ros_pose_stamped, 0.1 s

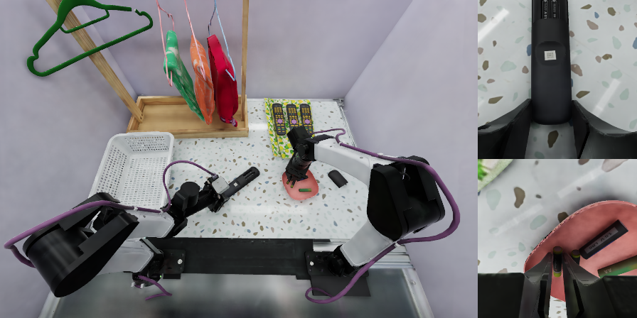R 316 -196 19, 16 -10 -98, -51 -86 1, 9. L 238 86 19, 54 -71 -45, -79 -61 1, 47. Camera 29 26 703, 47 0 -88, 1 -100 0
right_pose: {position: {x: 0.3164, y: -0.1957, z: 0.0192}, orientation: {x: 0.960, y: -0.265, z: 0.090, w: 0.029}}
right_gripper: {position: 0.0093}
left_pose: {position: {x: 0.2381, y: 0.0856, z: 0.0188}, orientation: {x: 0.765, y: -0.376, z: 0.468, w: 0.234}}
left_gripper: {position: 0.0465}

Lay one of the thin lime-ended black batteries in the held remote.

right_pose: {position: {x: 0.3194, y: -0.1935, z: 0.0454}, orientation: {x: 0.957, y: -0.271, z: 0.095, w: 0.034}}
right_gripper: {position: 0.0000}
left_gripper: {position: 0.0005}
